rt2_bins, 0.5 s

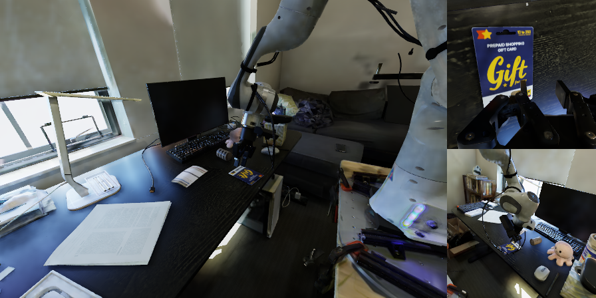R 510 -31 64, 9 41 -91, 22 88 42, 45. Camera 215 531 452, 50 -75 -44, -84 -54 -5

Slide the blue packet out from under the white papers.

0 129 129 125 129 128 129 124
